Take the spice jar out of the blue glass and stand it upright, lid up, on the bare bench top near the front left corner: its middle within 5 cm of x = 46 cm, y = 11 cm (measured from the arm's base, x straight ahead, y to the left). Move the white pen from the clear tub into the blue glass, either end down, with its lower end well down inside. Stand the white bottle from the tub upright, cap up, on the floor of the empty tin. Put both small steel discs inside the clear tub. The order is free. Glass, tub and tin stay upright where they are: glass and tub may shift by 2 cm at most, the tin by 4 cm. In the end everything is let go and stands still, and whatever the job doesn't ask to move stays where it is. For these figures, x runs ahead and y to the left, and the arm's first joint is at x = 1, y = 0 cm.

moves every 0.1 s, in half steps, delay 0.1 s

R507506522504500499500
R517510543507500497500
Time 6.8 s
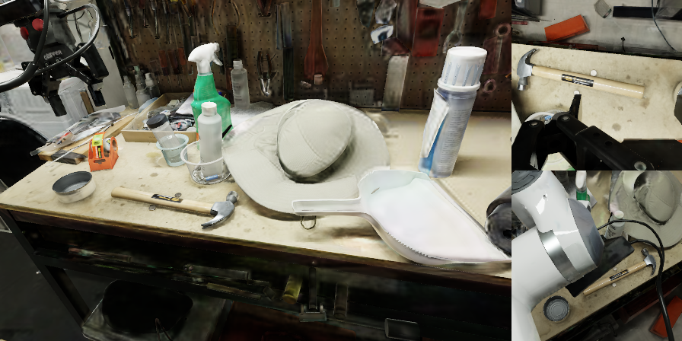C534 R414554380518595477404522515088e355460291

R531520587517502496500
R546528622526504496500
R556534649534506494500
R563538662538508495500
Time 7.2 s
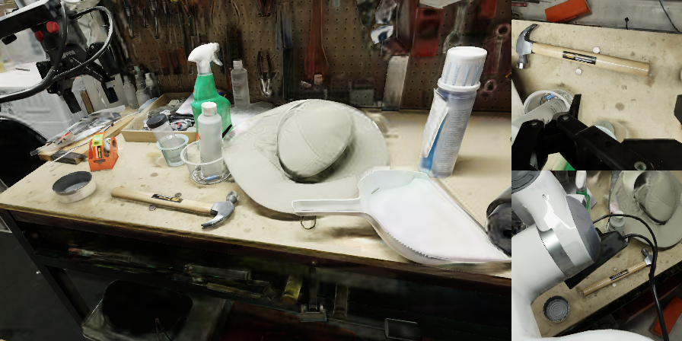C534 R419557394522597488404523517088e357461296

R561536652534508494500
R556532640530508495500
R546526613523508497500
R538518593516506500500
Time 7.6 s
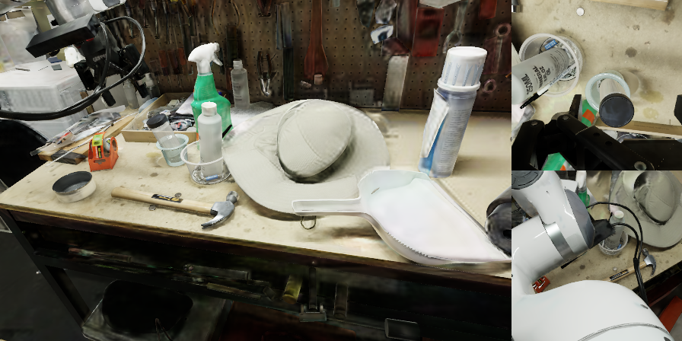C534 R425562411525597502405524522088e361462306

R529508562510506500500
R522500540506506501500
R515496524504504501500
R509496514
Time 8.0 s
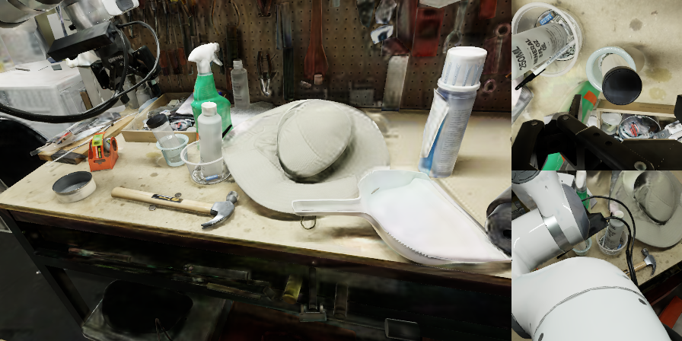C534 R428565420525597506406523524088e363464312

R508496510
R506496508
R506498508
R505500505
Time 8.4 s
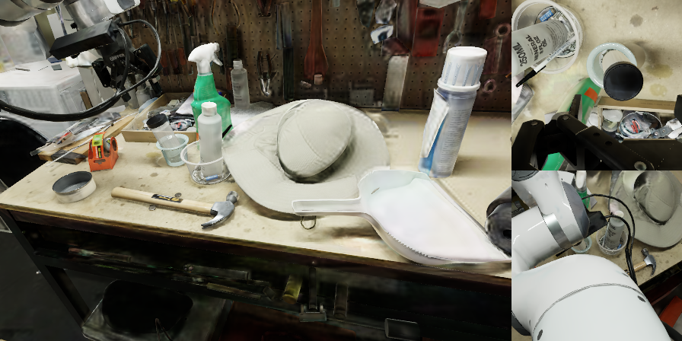C534 R429564421525597507406523525088e364464313

R503502503
hold
hold
hold
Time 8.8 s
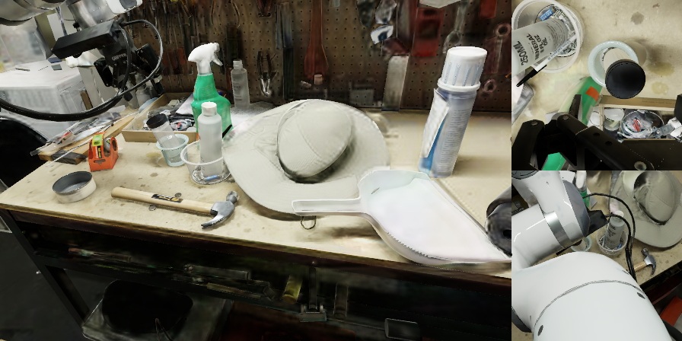C534 R429564421525597507406522525088e364465314

hold
hold
R502520500502500500480
R505544503502500500480
R508572502502500500482
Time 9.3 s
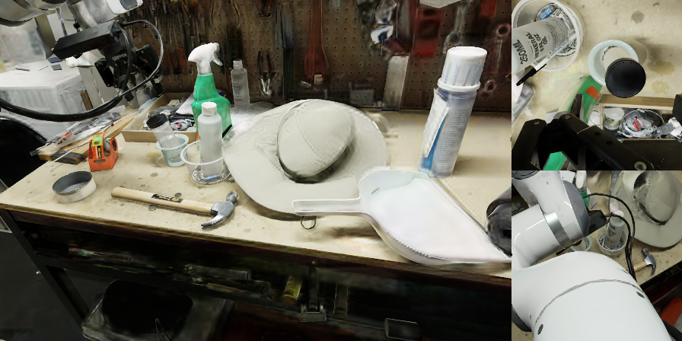C534 R430565422525597507406522525081e364465314

R508592500500500502493
R508588500
R506576499
R502546499
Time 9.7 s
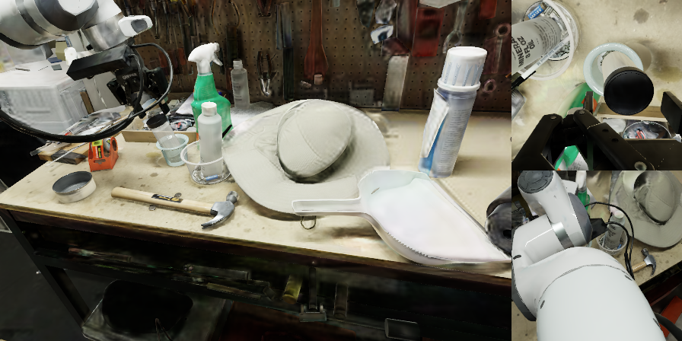C534 R432578423524597507406522526068e367467319

R499522496
R497504493
R496498493
R496496493
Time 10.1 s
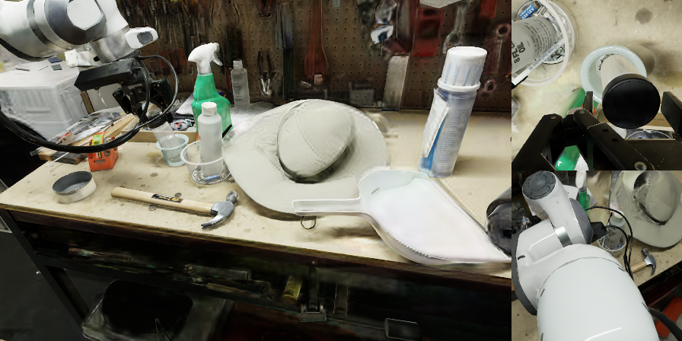C534 R432581423524597507406521526068e368468322

R496496493
R496496493
R496496493
R496498493
R497498495
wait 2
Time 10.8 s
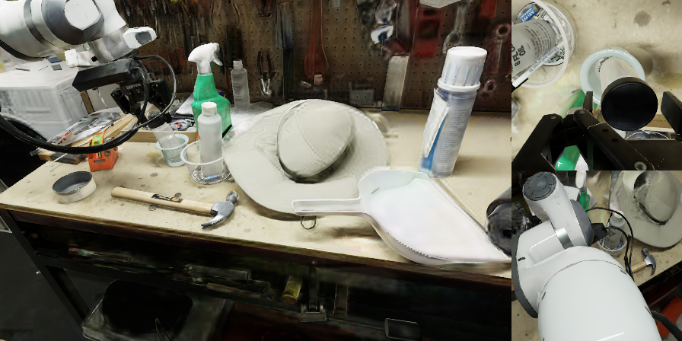C534 R431581422524597507406521526068e367468321

hold
hold
hold
R501500502500500500460
R501500502500500500460
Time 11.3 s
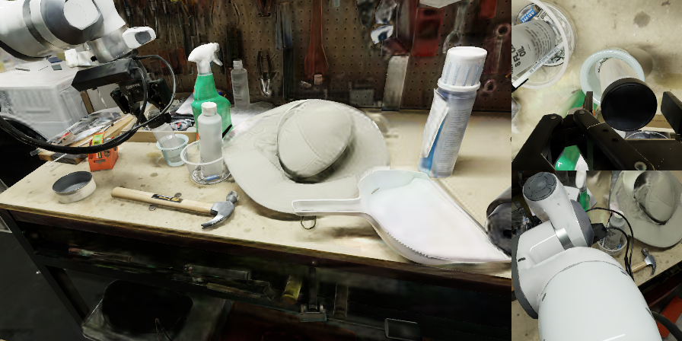C534 R431580422524597508406521526067e367468320

R501500502500500500460
R501500502500500500460
R502500500500500500460
R502500500500500500460
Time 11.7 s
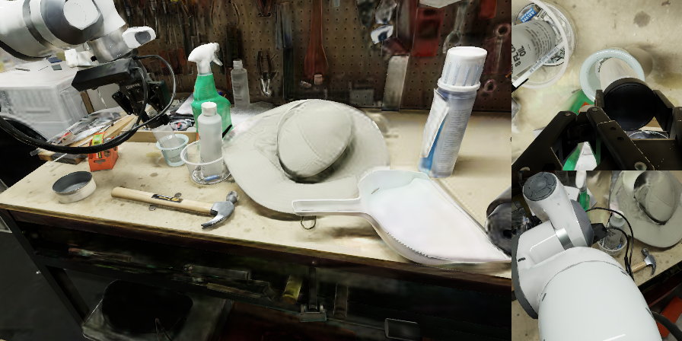C534 R431580422524597508406521526050e367468320

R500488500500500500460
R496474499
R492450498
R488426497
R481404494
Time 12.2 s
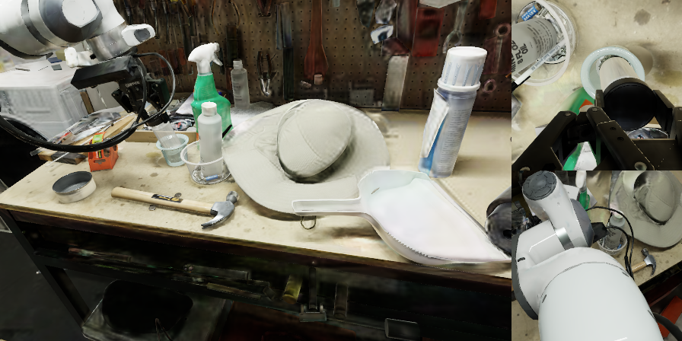C534 R431578422524597509406521526050e367467319

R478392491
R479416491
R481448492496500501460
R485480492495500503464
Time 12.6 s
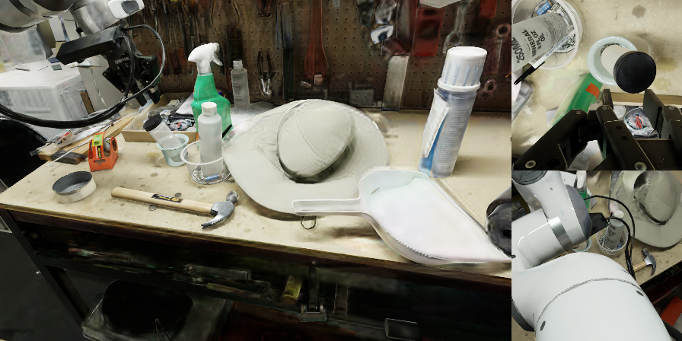C534 R430565422525596510406522527032e364465314

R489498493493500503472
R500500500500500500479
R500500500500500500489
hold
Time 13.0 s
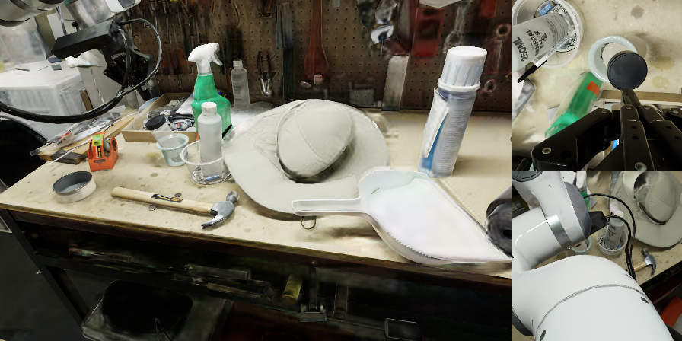C534 R430563422525596510406522527000e364464313

hold
hold
R500500502500500500540
R500498500500500500540
R500498500500500500540
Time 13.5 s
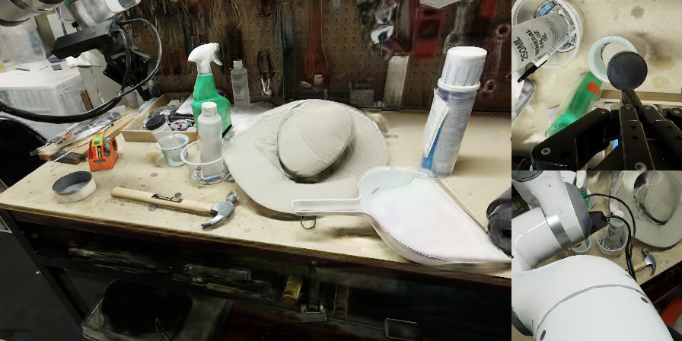C534 R430563422525596510406522527007e364464313

R500498500500500500540
R500498500500500500540
R500498500500500500540
R497524497500500498531
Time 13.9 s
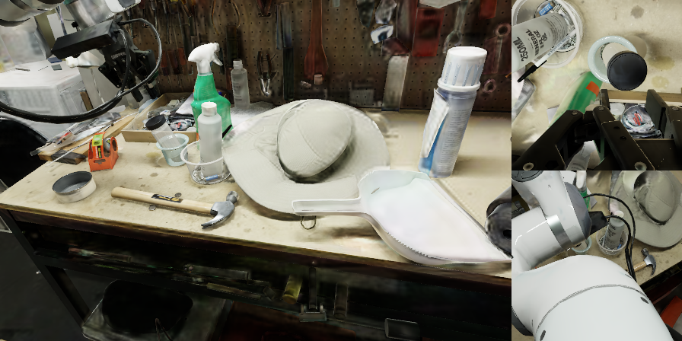C534 R429563422525596510406522527051e364464313

R491550494499500496521
R499582496499500494512
R511604498500500492500
R519602505499500494500
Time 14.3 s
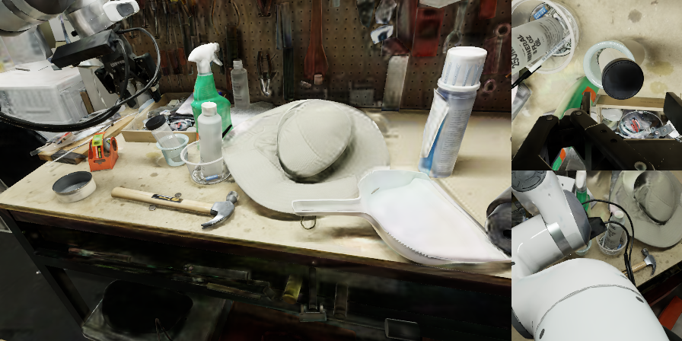C534 R428570421527596510406523526072e364465314

R527592508
R525560508
R521532507
R515512506
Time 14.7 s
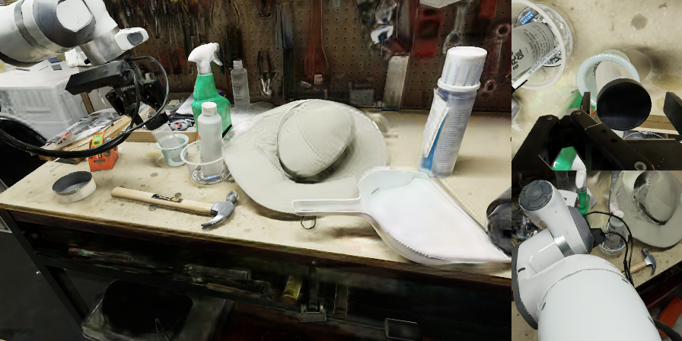C534 R430582421527596509406524526072e366467319

R513502507
R511500505
R511502505
R507502504
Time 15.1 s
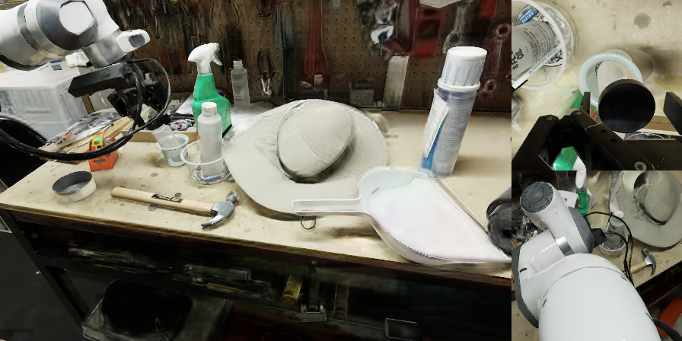C534 R431581422528596509407525526072e367467319

R505504503
R503504503
R501504504
hold
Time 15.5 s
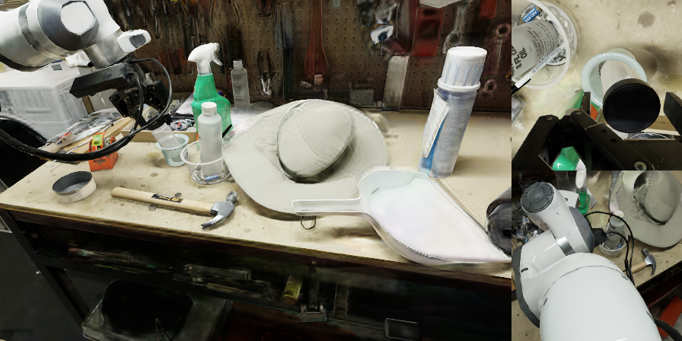C534 R432582422529595509407525526072e367467320

hold
hold
hold
hold
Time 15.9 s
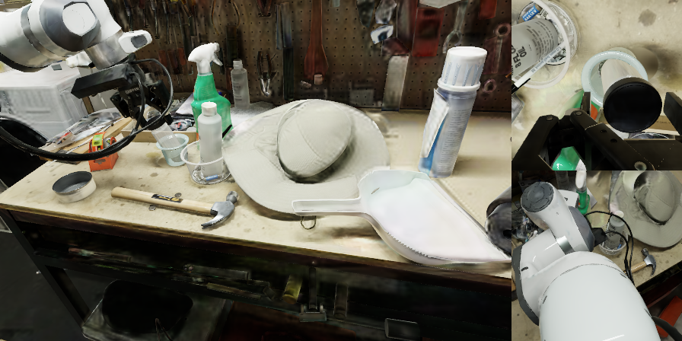C534 R432582422529595509407525526072e367468320

hold
hold
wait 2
R499498498500500500460
R499498498500500500460
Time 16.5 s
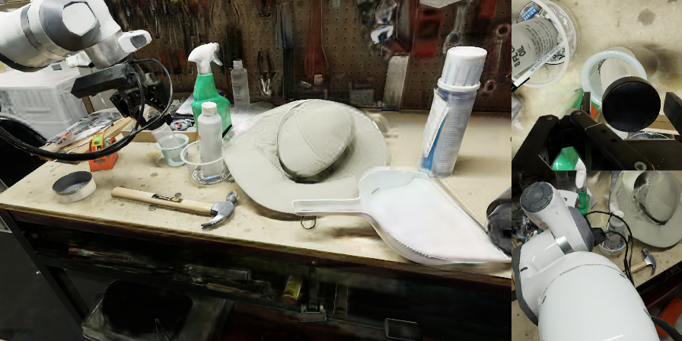C534 R432582422529595509407525526071e367468320

R499498498500500500460
R499498498500500500460
R499498498500500500460
R499500496500500500460
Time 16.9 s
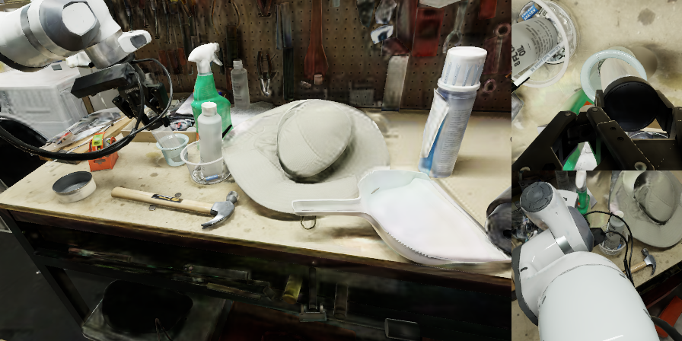C534 R431582422529595510407525526050e367468320

R497486495500500500460
R493472494
R487446493
R482422490
R476400486
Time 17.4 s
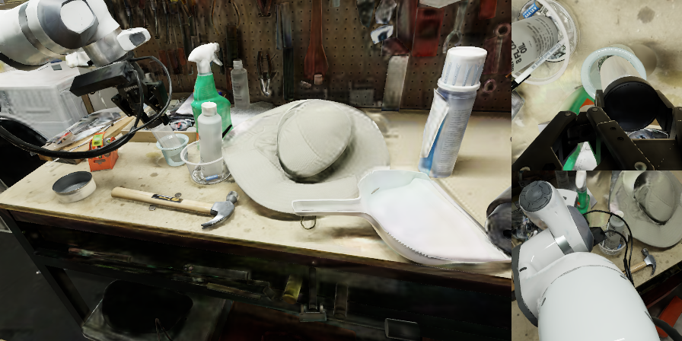C534 R431579423529595510407526526050e366467318

R471388483
R475412484
R479444485
R484474488
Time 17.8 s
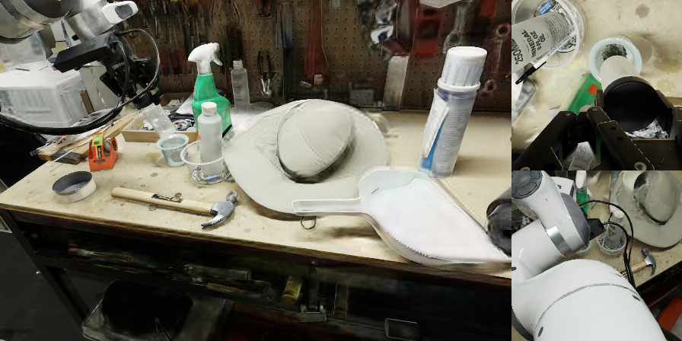C534 R429565422531595511408527527050e363464313

R486492491
R487498493
R487498493
R489496495
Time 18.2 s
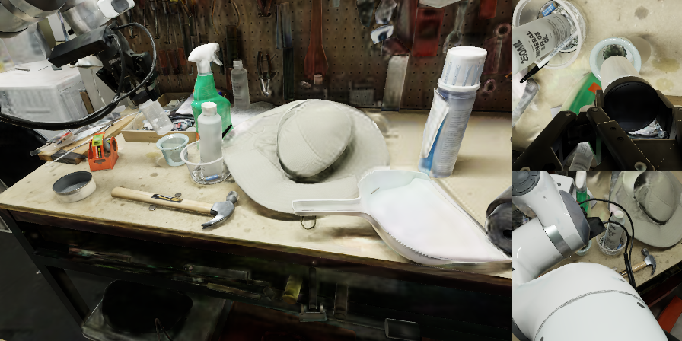C534 R429565421530595510408527527050e363464312

R491496496
R497494497
R500492498
R503494497
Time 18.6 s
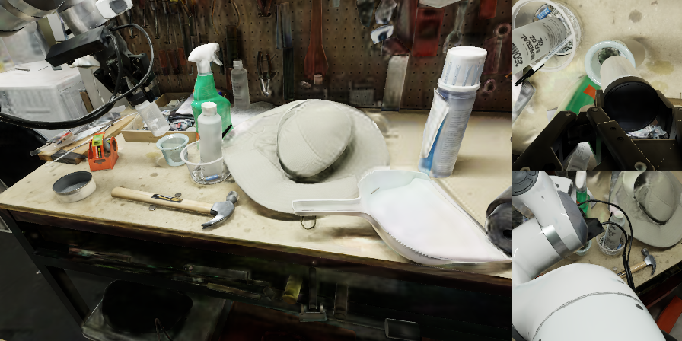C534 R427565421529595509407525527050e363464311

R504496499
hold
hold
hold
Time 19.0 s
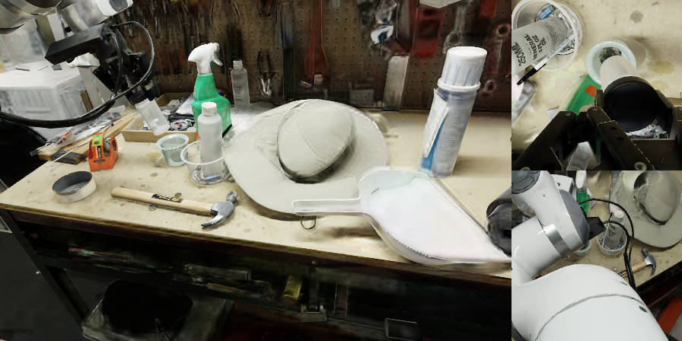C534 R428564421529595510407525526050e363464311

hold
R479500495
R458498488500502502490
R412500471499502506490
R375500456498502510490
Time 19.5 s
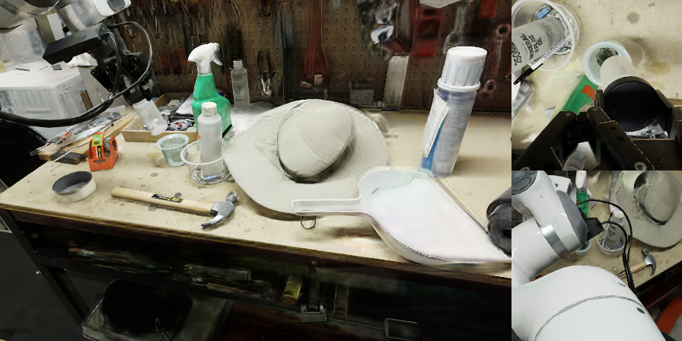C534 R424564420528596509406525525050e361463309

R345502443497504514490
R330504436496504516490
R328508437496504516490
R330512438496506518490
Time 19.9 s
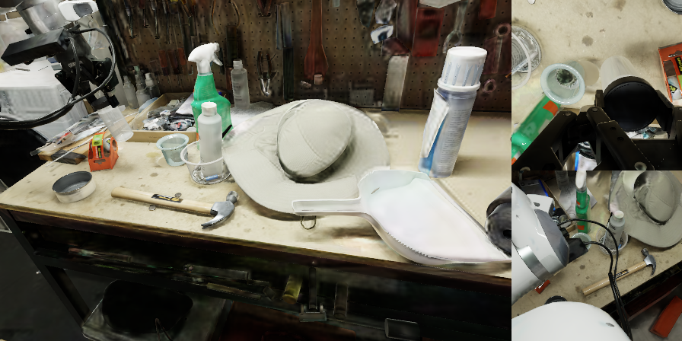C534 R404565415521598506405519523050e357461303

R332518447498506518490
R334524455498506518490
R337534468496506516490
R339542477496506516490
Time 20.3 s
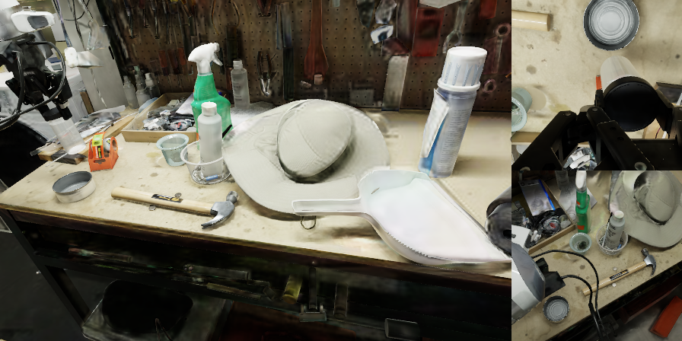C534 R375568409510599503403509522050e353460296

R364556485497506514490
R389566493497508512490
R430574500500508508490
R459582509501508504490
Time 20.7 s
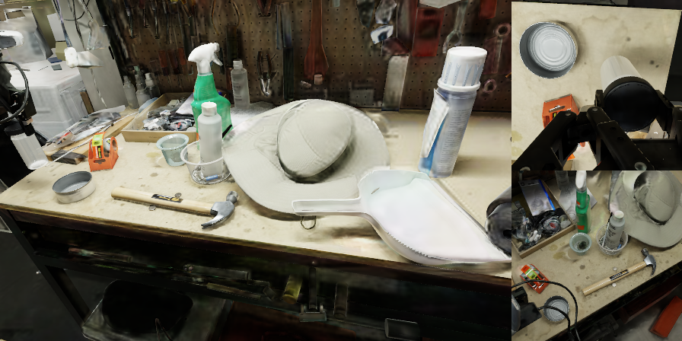C534 R357574406504600500402503522050e351460296

R483578512503508503490
R493570513504508501490
R495558513504508501490
R495546511504508501490
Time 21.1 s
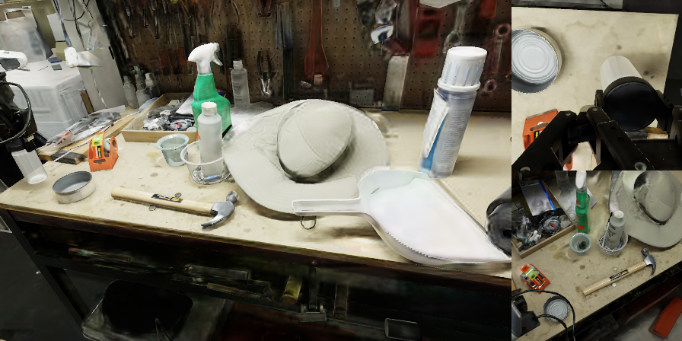C534 R353585406502600499403502522050e352461302

R497532512504506499490
R498522510504506499490
R498514510506506499490
R500510510506506499490
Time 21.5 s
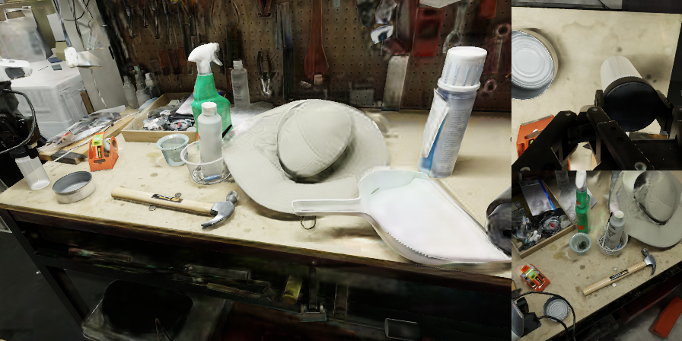C534 R353588406501600499403502522050e352461304

R498510510506506499490
R498510508504506499490
R499510506504506499490
R499510504
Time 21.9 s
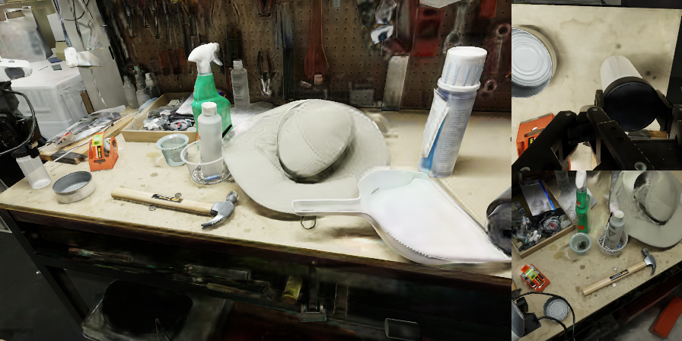C534 R353588407501600500403501524050e352461304

R500510500
R500510498
R502510499
R503510497
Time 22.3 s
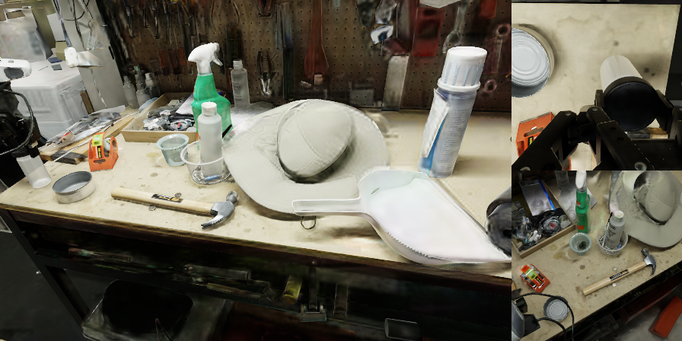C534 R353588407501600502403501526050e352461304

R503510497
R503510497
R503510497
R503510497
R503510497499498498516
R501508496499498498516
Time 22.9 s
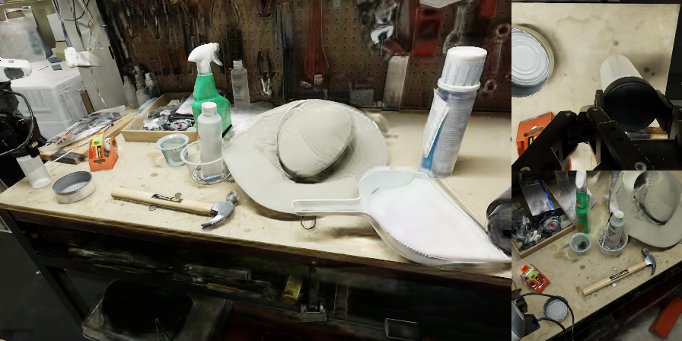C534 R353588407501600502403501526050e352461304

R501508496499498498516
R502506499499498498510
R506474501
R507442504500502500500
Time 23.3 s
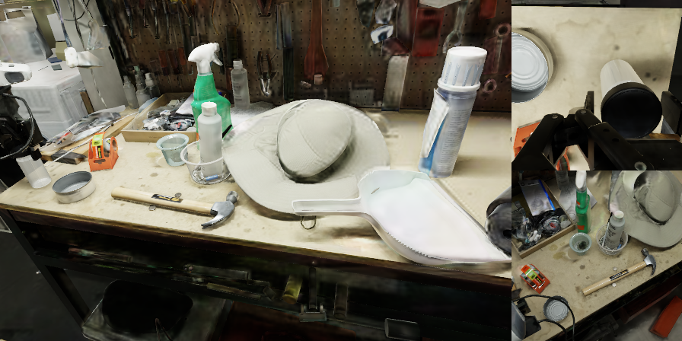C534 R352590406502600501403501525066e352461304

R538404503
R570374498498506501500
R612370493497510503500
R642378488497510505500
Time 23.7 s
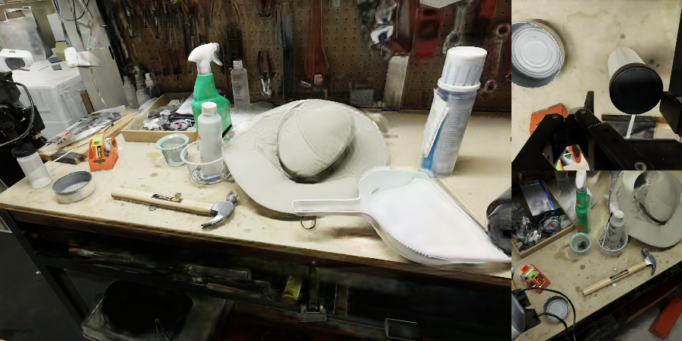C534 R360579409502600502404501529066e353461300

R661402486496510507500
R668422486494510509500
R667438489493510511500
R664448493493510513500
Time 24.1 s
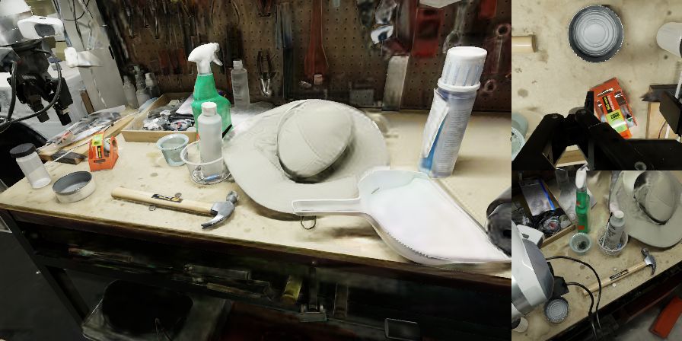C534 R383568407501600502407500536066e355460297

R663456499495510513500
R661462505494512515500
R662468509494512515500
R664470511494512515500
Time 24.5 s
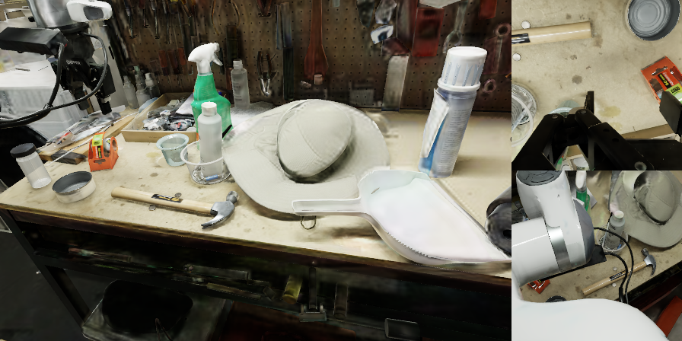C534 R413562405499600501411498546066e361462302

R665472514494510515500
R667474516496510516500
R668476519496508516500
R670478519498508516500
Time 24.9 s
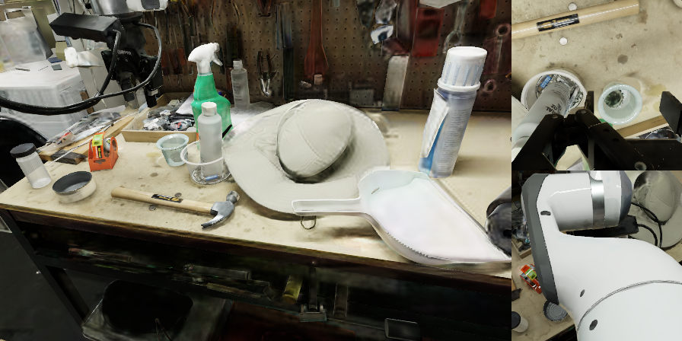C534 R435560404496600500415497552066e367465311

R658480520498504516500
R645482521499502514500
R614484522499500512500
R589486525499498512500
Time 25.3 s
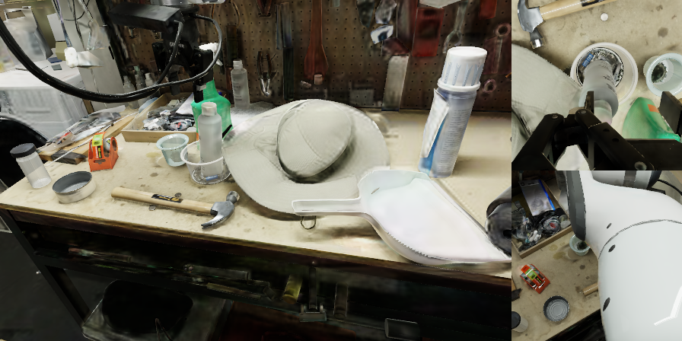C534 R462559403493600498419495558066e378473323

R550484524502494511500
R524484522504494511500
R504482517504492511500
R495480511504492511500
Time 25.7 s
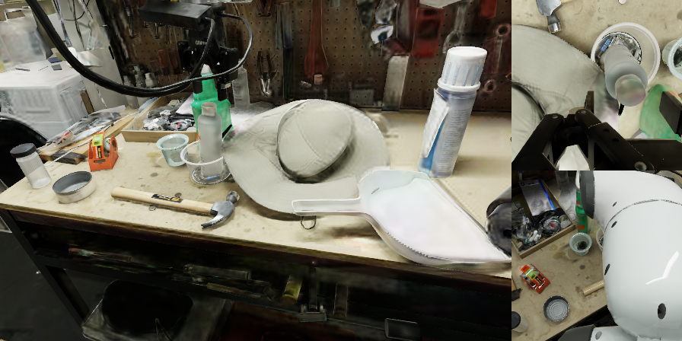C534 R469560405493600497420496559066e384478329

R492480508504494509500
R492480506504494509500
R495484503504494509500
R498490501503496507500
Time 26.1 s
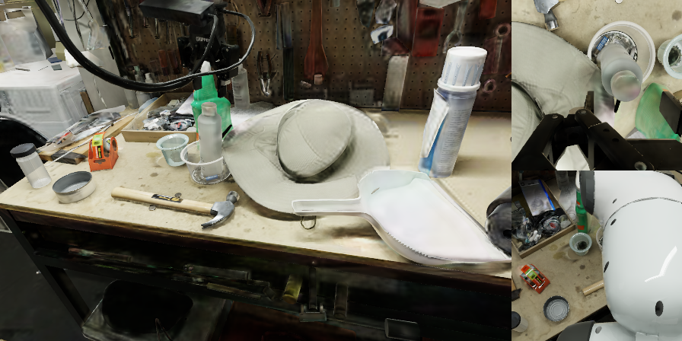C534 R468558406490599498418493557066e385479329

hold
R497504503
R495504503
R495504503
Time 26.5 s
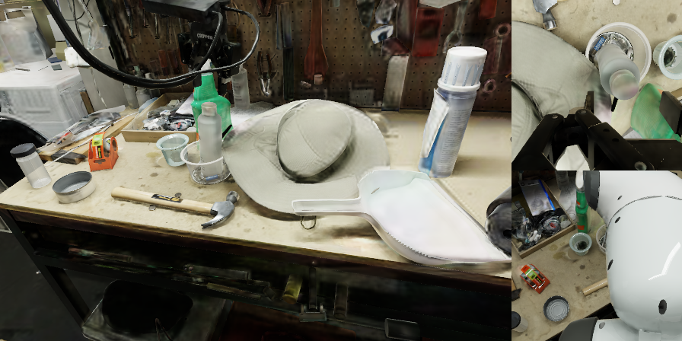C534 R469557406488599499418491556066e386479330

hold
hold
R501498496
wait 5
R496522499501502496486
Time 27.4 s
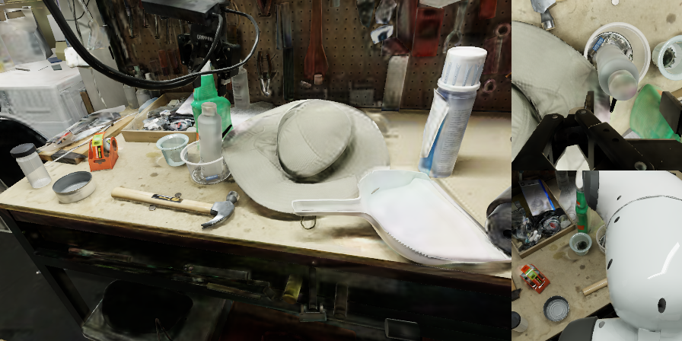C534 R468558406488599499418490556066e386480330

R492548498501502496486
R488566497501502496488
R484574496
R484554496
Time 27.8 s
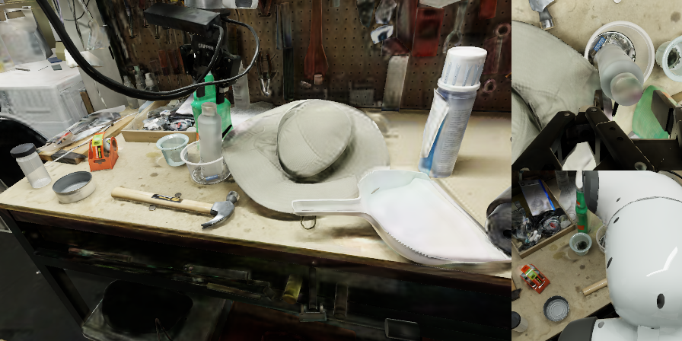C534 R468564406488599499418491557051e386480330

R488532497
R492514500
R496504501
R496502501
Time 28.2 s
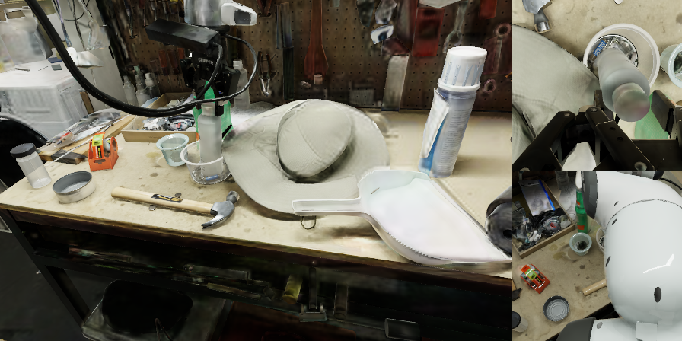C534 R467568406488599499418491557051e386480330

R494502499
R495500495
R497500493
R501498494
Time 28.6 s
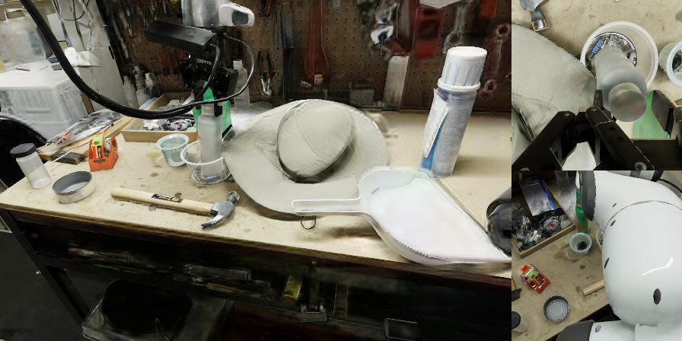C534 R466569407489599500418491557051e385479330

R503500495
R505500497
R504502499
hold
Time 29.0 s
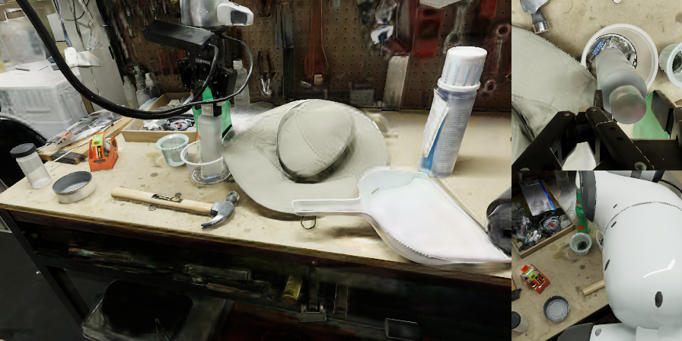C534 R466568406489599500418491557051e384478329

hold
hold
R502502500498498500460
R502500500498498500460
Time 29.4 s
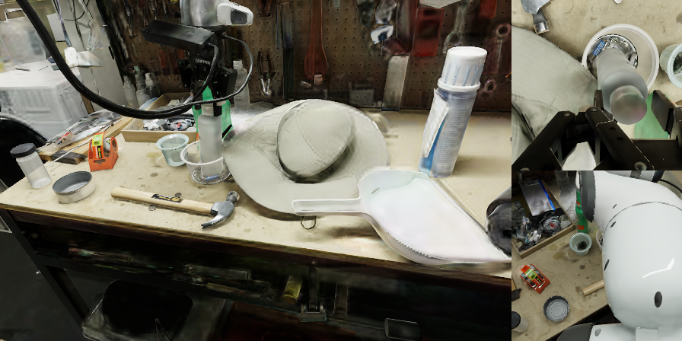C534 R466568406489599499418492557049e384478329

R501500502500500500460
R501500502500500500462
R501500502500500500469
R501500502500500500469
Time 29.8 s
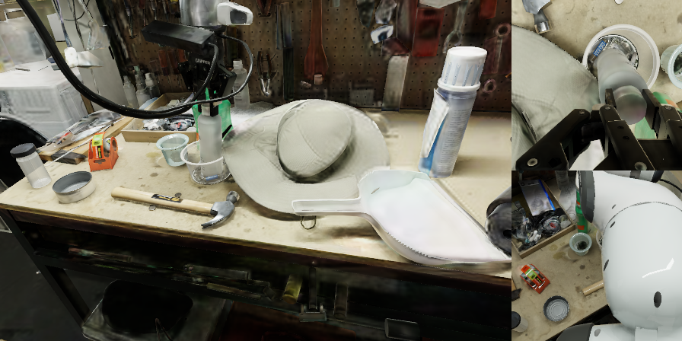C534 R466568406490599499418492557032e384478329

R501488502500500500469
R501474502
R501448502
R502424500
R493390496
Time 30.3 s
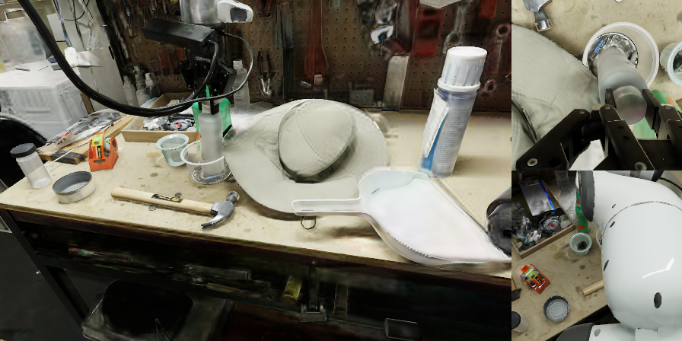C534 R467566406490600499418492557031e384478329

R483366494
R441366488500504500490
R403374484499506498490
R361402478499506498490
